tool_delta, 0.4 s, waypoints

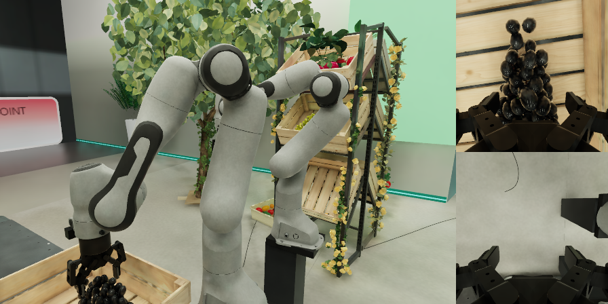R -12 313 1309, 1 100 -3, 82 -3 -57, 85. L -347 505 669, 0 100 0, 66 0 75, 85. Camera 625, 0 20 98, 100 0 0

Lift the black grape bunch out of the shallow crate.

L501500510500500499460
